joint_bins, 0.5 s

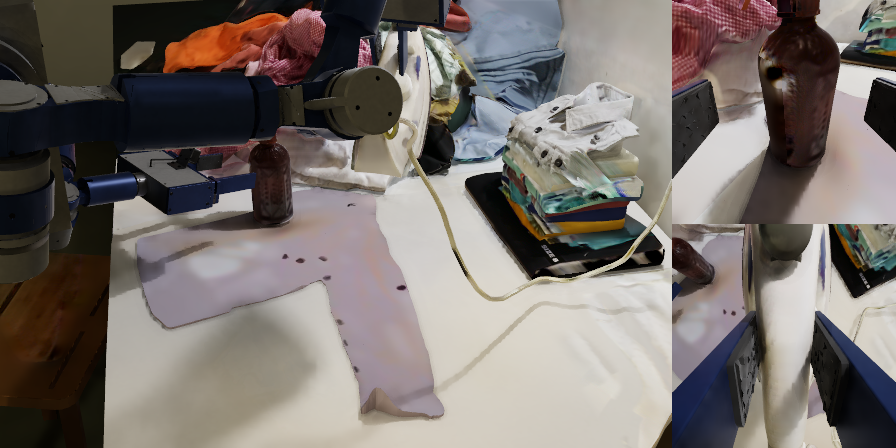R joints -9 91 65 -65 44 114 -8, 531 -89 393, 28 31 -91, 73 -68 -1, 26. L joints 52 77 18 -101 38 113 -109, 411 219 116, 95 24 -20, 24 -97 0, 86. Camera -62 -1105 842, 39 77 -51, 89 -45 0

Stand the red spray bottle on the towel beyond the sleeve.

128 128 128 128 128 128 128 0 123 129 125 144 120 113 120 255
